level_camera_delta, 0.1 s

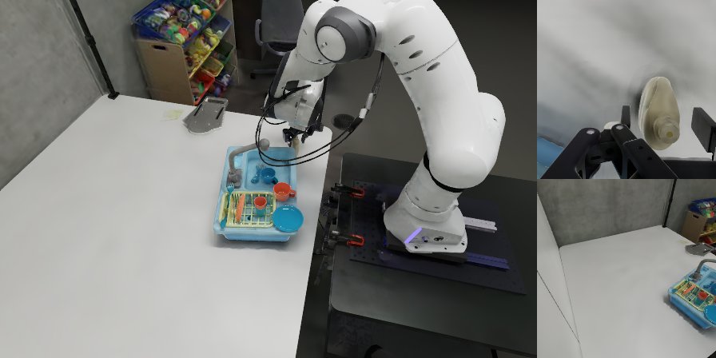R 116 852 926, -8 99 15, 92 2 38, 60. Camera 908, 0 76 65, 100 0 0

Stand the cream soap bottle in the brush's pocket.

R499501501500499500501
